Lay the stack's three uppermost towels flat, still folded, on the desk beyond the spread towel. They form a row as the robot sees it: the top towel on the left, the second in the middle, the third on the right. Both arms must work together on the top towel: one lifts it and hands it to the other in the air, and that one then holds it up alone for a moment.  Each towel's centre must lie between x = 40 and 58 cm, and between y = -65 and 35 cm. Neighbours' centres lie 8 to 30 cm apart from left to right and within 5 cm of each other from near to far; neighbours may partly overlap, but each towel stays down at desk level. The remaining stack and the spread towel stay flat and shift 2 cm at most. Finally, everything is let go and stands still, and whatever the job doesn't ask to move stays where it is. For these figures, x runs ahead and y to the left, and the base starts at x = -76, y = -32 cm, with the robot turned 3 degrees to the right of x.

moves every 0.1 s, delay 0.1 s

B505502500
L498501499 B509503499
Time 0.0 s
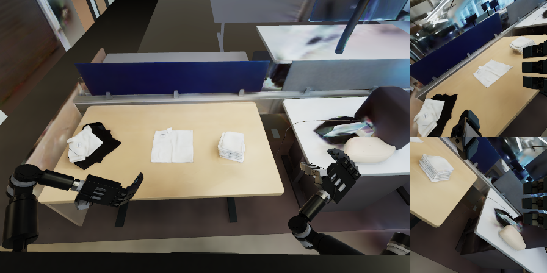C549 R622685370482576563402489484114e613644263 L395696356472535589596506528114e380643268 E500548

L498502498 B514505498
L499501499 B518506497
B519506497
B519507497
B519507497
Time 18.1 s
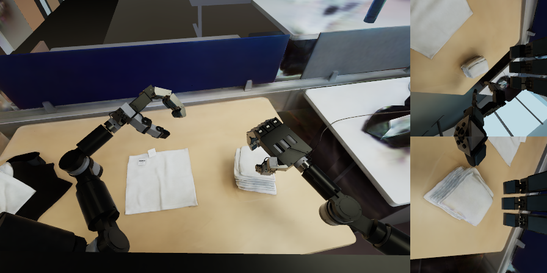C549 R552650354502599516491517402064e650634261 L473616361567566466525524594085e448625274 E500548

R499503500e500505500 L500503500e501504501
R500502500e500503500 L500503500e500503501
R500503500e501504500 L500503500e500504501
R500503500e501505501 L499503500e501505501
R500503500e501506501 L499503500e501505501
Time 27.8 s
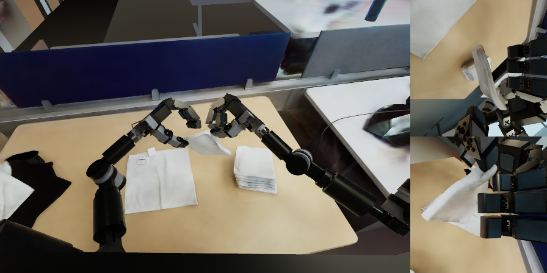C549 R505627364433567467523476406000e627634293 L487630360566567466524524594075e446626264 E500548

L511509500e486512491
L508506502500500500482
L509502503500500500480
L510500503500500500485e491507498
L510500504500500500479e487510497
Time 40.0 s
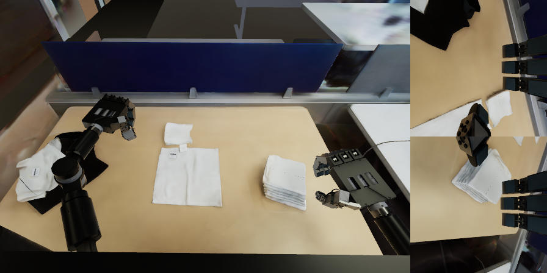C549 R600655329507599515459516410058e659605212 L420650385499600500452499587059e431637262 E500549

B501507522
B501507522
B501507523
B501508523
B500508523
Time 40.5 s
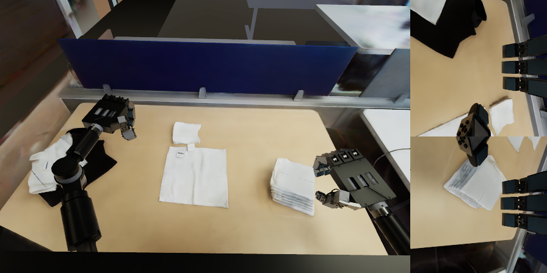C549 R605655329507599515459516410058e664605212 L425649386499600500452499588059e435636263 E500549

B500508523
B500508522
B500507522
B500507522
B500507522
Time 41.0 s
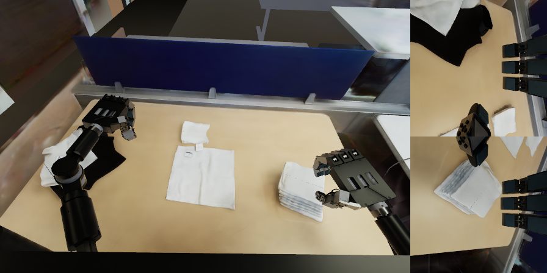C549 R602655329507599515459516410058e661606211 L422650386499600500452499588059e433637263 E500549

B499508523
B499506517
B499504511
B499502507
hold
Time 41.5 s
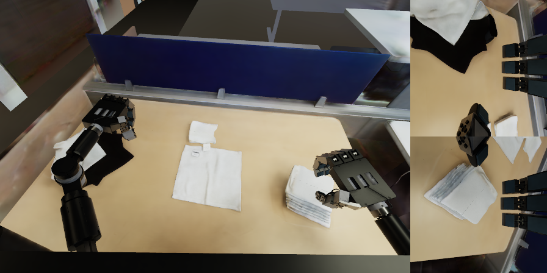C549 R603656330507599515459516410058e662606212 L424650387499600500452499588059e434637265 E500549

hold
hold
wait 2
R498509501
R496518502500501499500
R492535505500503499493
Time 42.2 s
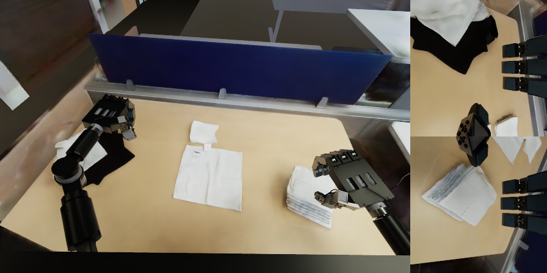C549 R603659330507599514458516411058e659610212 L424650388499600500453499588059e434637265 E500548

R489548507501504500493
R489549507501503500500
R490542506501502500495
R494531504
R498520502
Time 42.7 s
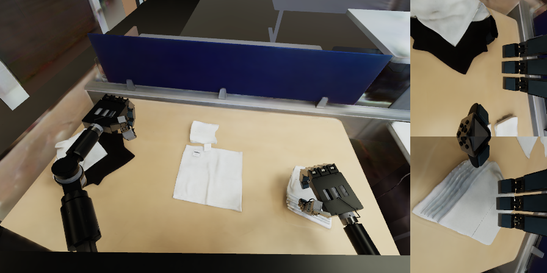C549 R598683332508599514454516413047e650622216 L425650388499600500453499588059e434637265 E500548

R499512501
R499508501
R499506503500500500490
R499504504500500500489
R499503505500500500491
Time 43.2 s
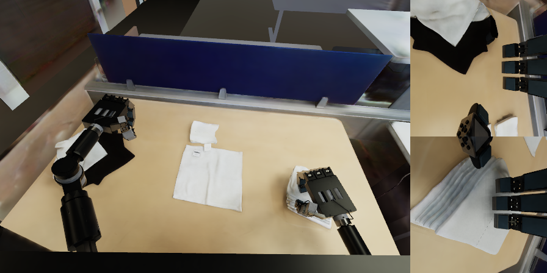C549 R598686333508599515454517413036e648625219 L425650388499600500453499588059e434637265 E500548

R499503506500500499488
R498504506500500500491
R498504506500500500488
R499502503500500500490
R500500501500500500488
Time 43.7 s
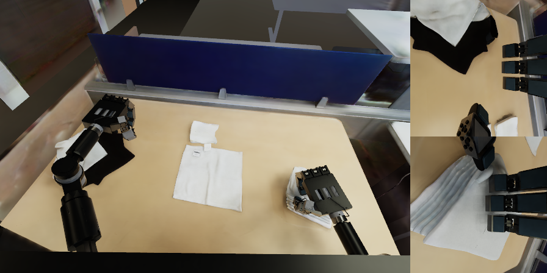C549 R597687336508598515454517413000e647627221 L425650388499600500453499588059e434637265 E500548

hold
hold
hold
R500498501
R501496501
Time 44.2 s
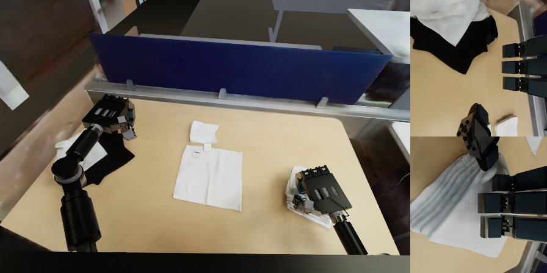C549 R597687336509599515454517413000e647627221 L425650388499600500453499588059e434637265 E500548

R502491503
R503486505499501500500
R505479510498501502500
R507476513498501504500e512494504
R510470518498501505500
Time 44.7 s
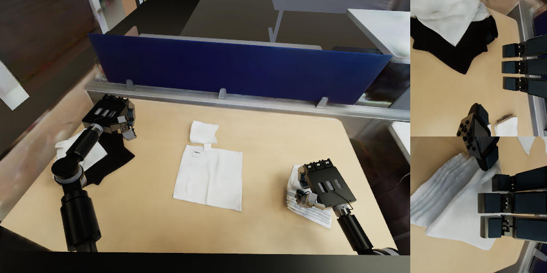C549 R599678340506599513452514413000e649625221 L425650388499600500453499588059e434637265 E500548

R511465522497501506500
R513462525498502509500
R514462527499503512500
R515464529501503514500
R515465530502503516500
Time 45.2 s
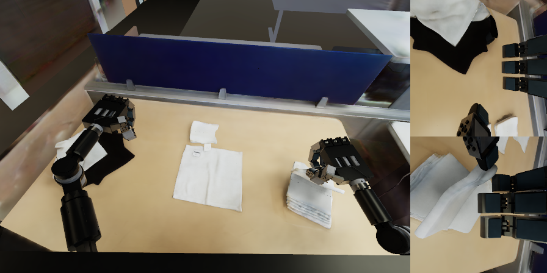C549 R606659353488599511447503415000e654623226 L425650388499600500453499588059e434637265 E500548

R515466529504503518500
R514467528506503519500
R514471525507503519500
R512473523508503520500
R510477520508503517500
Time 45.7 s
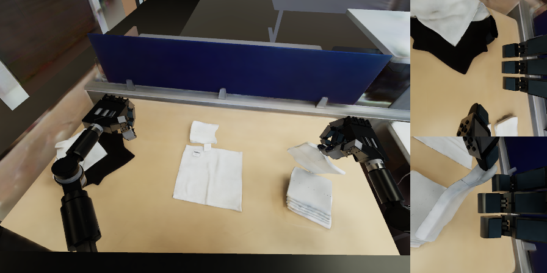C549 R613643367454586523443492418000e659624234 L425650388499600500453499588059e434637265 E500548

R508480517507503515500
R507484513505502512500
R506487510504501509500
R503492507503501506500
R502496504502501503500
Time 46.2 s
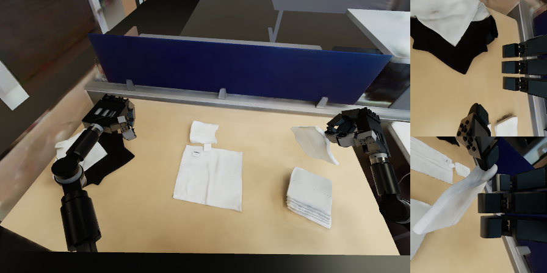C549 R616635374439573532443488419000e659625239 L425650388499600500453499588059e434637265 E500548

R501498502
hold
hold
hold
hold
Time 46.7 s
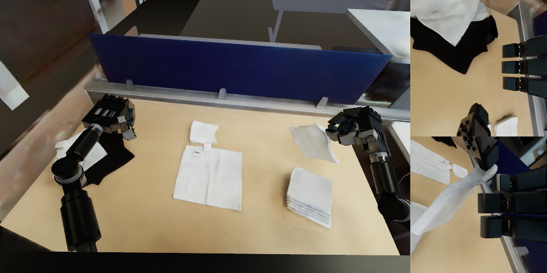C549 R617634374439572533443488419000e658626240 L425650388499600500453499588059e434637265 E500548

hold
R498501504
R497503508500501500500
R495505516500503500500
R492507523500504500500
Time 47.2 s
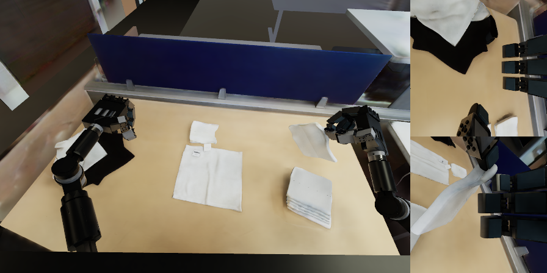C549 R616635378439572534441488420000e654630244 L425650388499600500453499588059e434637265 E500548

R488510533500504500500
R486512539500505500500
R483513547500507500500
R480514553500508500500
R478515556501507500500
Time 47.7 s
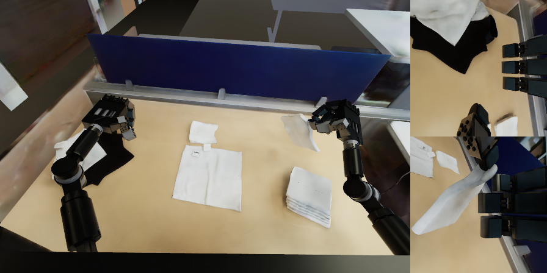C549 R609643400444573540432488428000e636639261 L424650388499600500453499588059e434637265 E500548

R479515557501507499500
R480514557500508499500
R479514557500508499500
R478514549501507499500
R477513542501506499500
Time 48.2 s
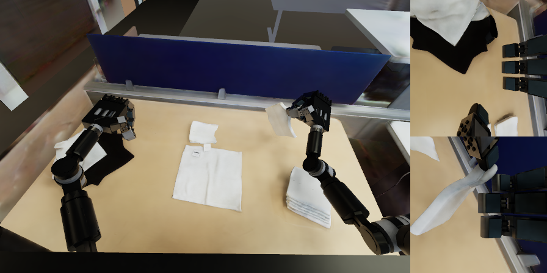C549 R599653428452574547422489438000e614639287 L424650388499600500452499588059e434637265 E500548

R474514521
R472512502
R471511491500497500500
R471509487499495500500
R471506485499494499500
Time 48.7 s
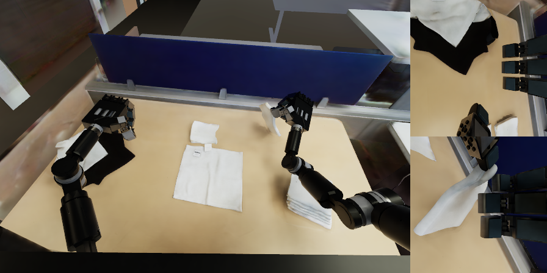C549 R585659431452574547423490438000e603635297 L424650388499600500453499588059e434637265 E500548

R471504484499493499500
R472506484498490498500
R473509485496488497500
R474514486494485494500
R475517486493483493500
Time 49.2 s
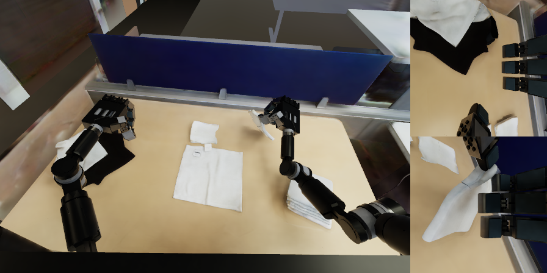C549 R569663423448579532437489424000e607638291 L424650388499600500453499588059e434637265 E500548

R477520486492483490500
R477521486492482488500
R478524487492482486500e528493513
R480525489492483483500
R484528491492485482500
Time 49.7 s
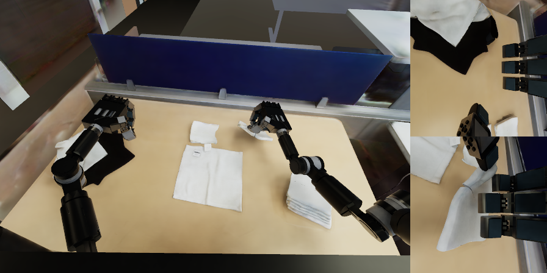C549 R556675415461592503462487408000e618636294 L424650388499600500453499588059e434637265 E500548

R487531492492487480500
R490532494494489481500
R494532496497491484500
R497529499499494488500
R498528500500496490500
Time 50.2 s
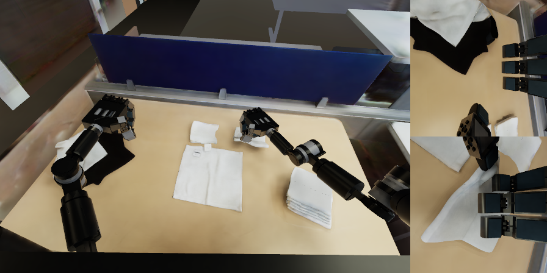C549 R552693412493599489476488404000e621631304 L424650388499600500453499588059e434637265 E500548

R497520499500497494500
R498512499500498496500
R500504499501499498514
R501499499500500500509
R502496498500500500518
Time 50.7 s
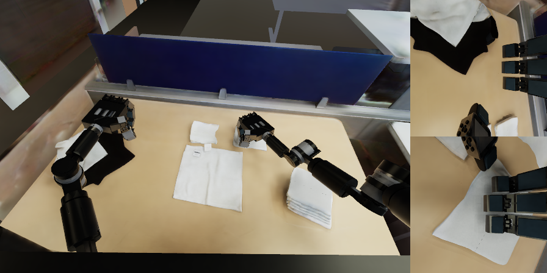C549 R551697412498599490478490403013e619630306 L424650388499600500453499588059e434637265 E500548

R503495497500500500514
R504483494500500500518
R503471492500500500512
R504459489500501500513
R506452485500501500508
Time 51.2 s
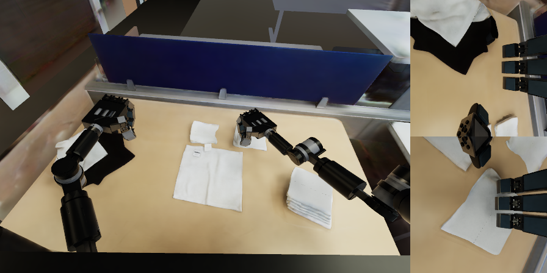C549 R552685408499600490478490403047e626632299 L424650388499600500453499588059e434637265 E500548

R514462473501502500505
R522474465503504499500
R528487455503505498500
R531493451504505498500
R533494450504505498500
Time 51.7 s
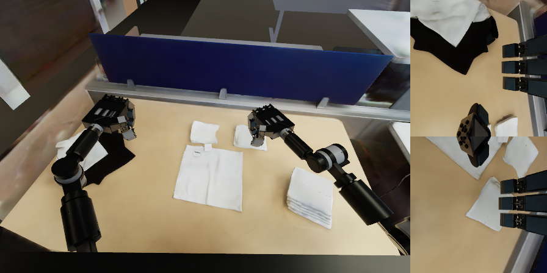C549 R563670390500600496472496404052e633639275 L425650388499600500453499588059e434637265 E500548

R532494449504505498500
R531493449504505498500
R531493448504505498500
R531492449505505498506
R531493449505505498506
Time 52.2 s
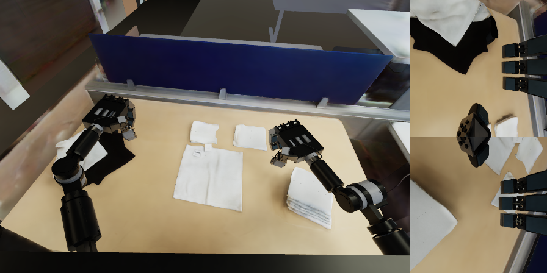C549 R579665363503600505463506407057e636637241 L425650388499600500453499588059e434637265 E500548

R531493449504505498500
R531492449504505498500
R530492450504505499500
R530492451504505499500
R522494463503504498500
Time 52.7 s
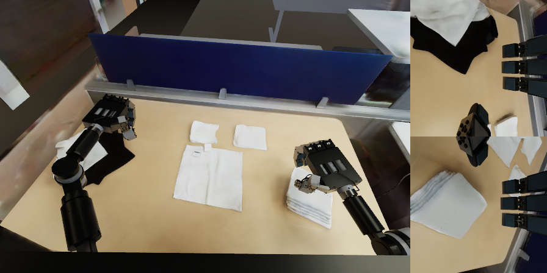C549 R595660337507599513455515412058e638624211 L425650388499600500453499588059e434637265 E500548

R515497475502502499500
R507499489
R502500497
hold
hold
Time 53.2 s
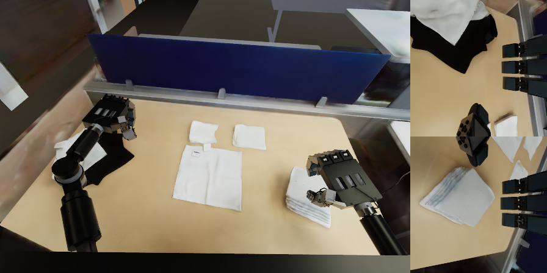C549 R598659331509598515454517413058e637617202 L425650388499600500453499588059e434637265 E500548

R498509501
R497518500
R496535500500500500494
R494549501500500500494
R494549501500500500496
R495542501501500500495
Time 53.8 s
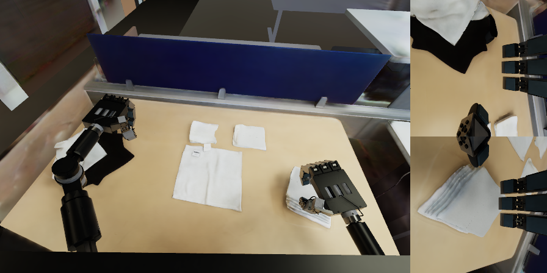C549 R596678331508599515454517413045e634622205 L425650388499600500453499588059e434637265 E500548

R497531501
R498520501
R499511501
R500508500
R499505503500500500488
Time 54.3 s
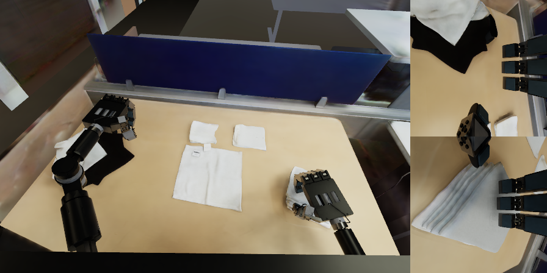C549 R596688331508598516454518413047e630626209 L425650388499600500453499588059e434637265 E500548

R499504505500500500488
R499504506500500500492
R498503506500500500488
R498503505500500500491
R498503506500500500488
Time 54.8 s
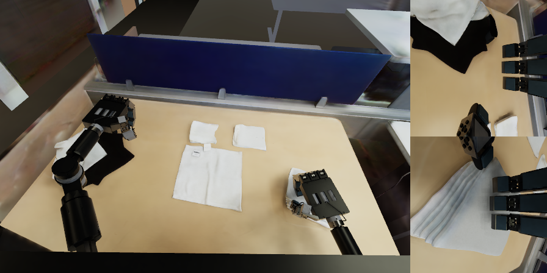C549 R595690334508599515453517413011e630628211 L425650388499600500453499588059e434637265 E500548

R499503503500500500491
R500501501500500500487
hold
hold
hold
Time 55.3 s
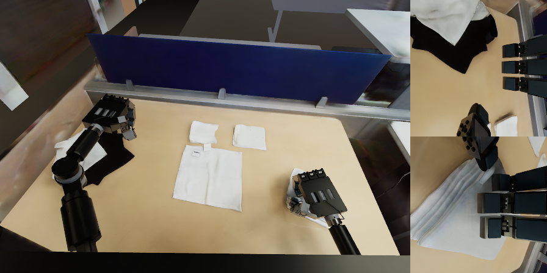C549 R595690335508599515453517413000e629629212 L425650388499600500453499588059e434637265 E500548

R500498501
R500496502
R502490503499500500500
R503485505
R505479509498500502500
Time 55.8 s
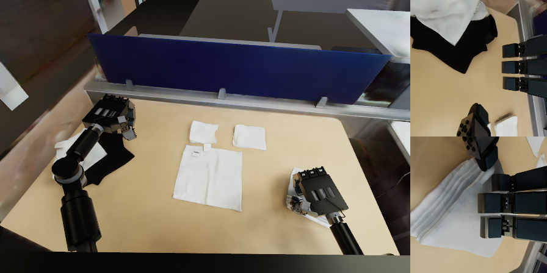C549 R595687336508599514453516413000e631628213 L425650388499600500453499588059e434637265 E500548

R507475513498501503500
R510469519498502505500
R512465522497502506500
R514463525498502509500e522500516
R514463527500502511500
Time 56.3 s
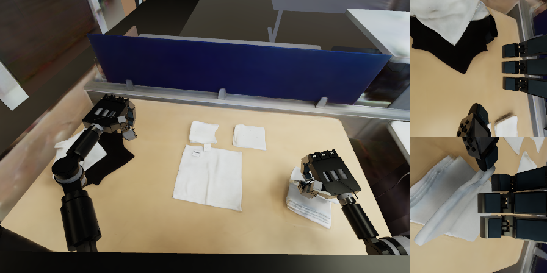C549 R600670346498599510449507414000e638628216 L425650388499600500453499588059e434637265 E500548

R514463530501502514500
R515464531502503516500
R515466529505503518500
R514467528506503519500
R513470525507503520500
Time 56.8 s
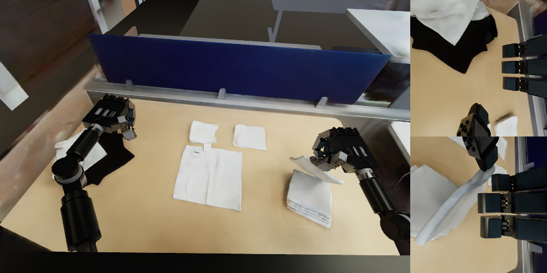C549 R608652361468593516445496417000e645629226 L425650388499600500453499588059e434637265 E500548

R511472523508503520500
R510477520507503518500
R508479517507503516500
R507484513506502512500
R505487511504502509500
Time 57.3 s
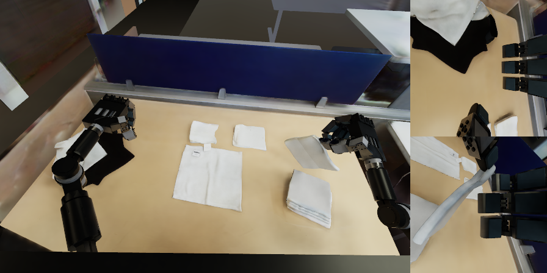C549 R613640371442576530443489419000e645632232 L425650388499600500453499588059e434637265 E500548

R503492507503501506500
R502494504502500504500
R501498502
hold
hold
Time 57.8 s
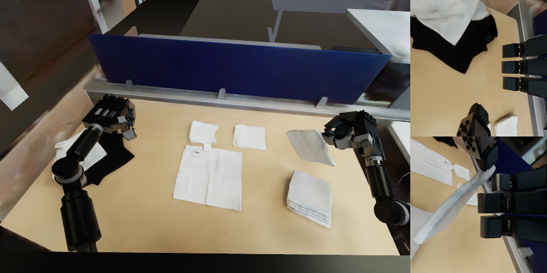C549 R614638373438571533443487419000e644633234 L425650388499600500453499588059e434637265 E500548

hold
hold
hold
R502501503
R505502506500501500500
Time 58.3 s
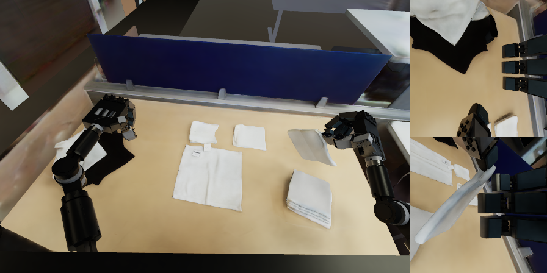C549 R614637373438571533443487419000e644634236 L425650388499600500453499588059e434637265 E500548

R511504513500503499500
R515505518500504499500
R520506525500504500500
R525508530500505500500
R531509537500506499500
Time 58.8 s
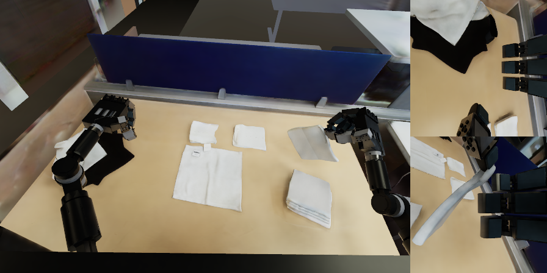C549 R625642386441572537436487424000e643636247 L425650388499600500453499588059e434637265 E500548

R534511542500507499500
R536510545500507498500
R536510545500507498500
R537510546501508499500
R537510546501508499500
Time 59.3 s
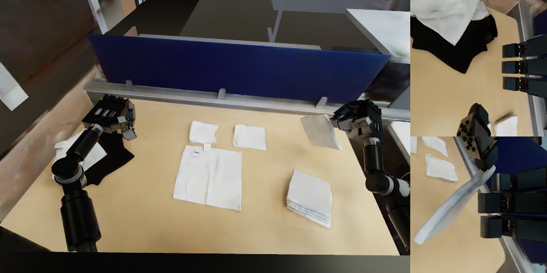C549 R643648407447573544427488432000e643636266 L425650388499600500453499588059e434637265 E500548

R535510545500507499500e499490551
R534509543500507499500
R520509529501505499500
R506510517501503499500
R488513502500500499500
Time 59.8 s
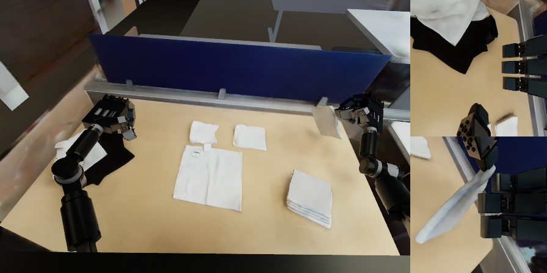C549 R656654424454574549420490440000e640633285 L425650388499600500453499588059e434637265 E500548

R476513490500498499500
R471510485500495500500
R472507485499494500500
R472505485498493499500
R472505485498492499500
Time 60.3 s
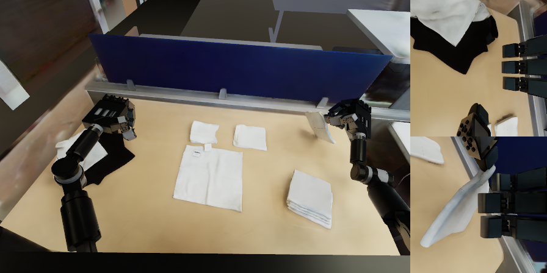C549 R643658418451575544426490434000e640635281 L425650388499600500453499588059e434637265 E500548

R473509486497489497500
R474512486495486495500
R478515487494484492500
R478518487493483491500
R479520488492484489500
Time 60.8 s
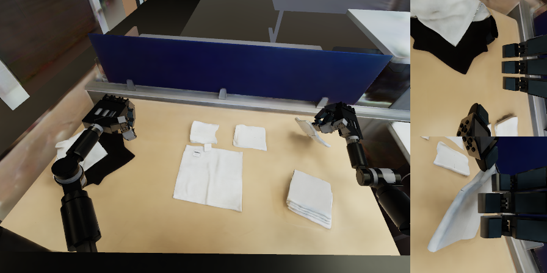C549 R628665410448582523445488417000e648632278 L425650388499600500453499588059e434637265 E500548

R479522488493484487500
R481525489493484485500
R482527489492485484500
R486529491493486482500
R488532493493487480500
